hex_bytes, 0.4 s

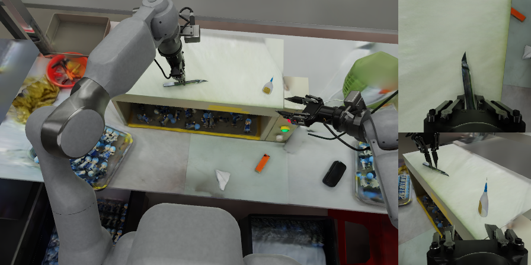R 273 805 432, -65 56 51, 62 0 79, 54. L -42 833 536, 17 98 0, 2 0 -100, 16. Camera 1124, 1 92 39, 100 -1 0

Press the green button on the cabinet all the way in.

71E73C7CC79F8C084161E800800800800800800FFF
